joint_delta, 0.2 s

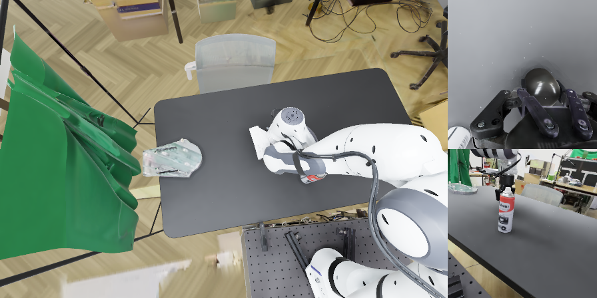R joints 9 30 7 -129 -9 158 105, 515 150 25, 1 0 -100, 99 12 1, 51. Camera 249 389 928, 30 -3 -95, -9 -100 0

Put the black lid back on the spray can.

R477408521459524445476459
